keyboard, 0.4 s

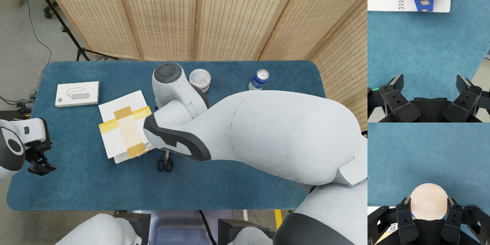R -40 726 289, -1 100 0, 40 1 -92, 51. L -440 657 140, 2 100 0, 40 -1 -92, 85. Camera 839, 1 93 37, 100 -1 0

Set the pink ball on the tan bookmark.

R> a33 r47 s6 x40 L> x1
